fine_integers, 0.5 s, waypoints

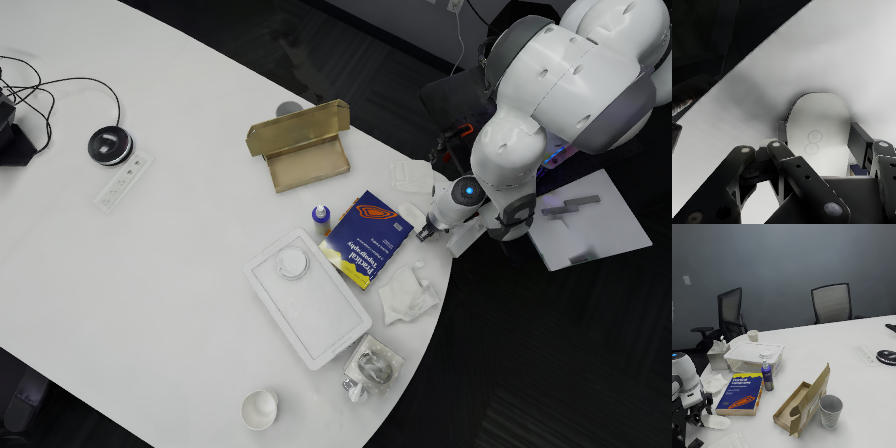R 319 98 9, 0 0 -100, 95 32 0, 54. Camera 698 256 1096, -11 -26 -96, -92 39 0
31907,9762,919,18295,25488,-34,5439

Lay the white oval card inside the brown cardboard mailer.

31876,9948,2264,18304,25500,-45,4376
